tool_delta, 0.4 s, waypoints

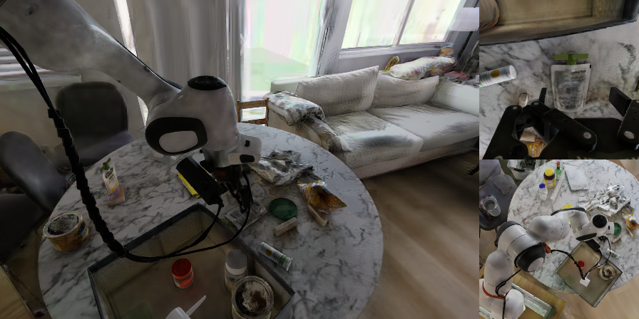R -11 465 463, 13 99 10, -61 0 80, 88. Camera 556, 1 57 82, 100 -1 0

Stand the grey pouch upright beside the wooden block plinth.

R496500507499500496500
